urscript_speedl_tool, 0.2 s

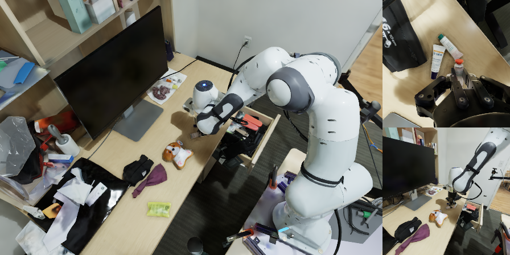R 45 1030 675, -1 100 1, 23 1 -97, 20. Camera 1056, 0 82 57, 100 0 0

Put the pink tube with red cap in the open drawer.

speedl(in_tool([0.132, -0.040, -0.061, 0.01, -0.01, 0.32]), a=5)
rq_move(255)
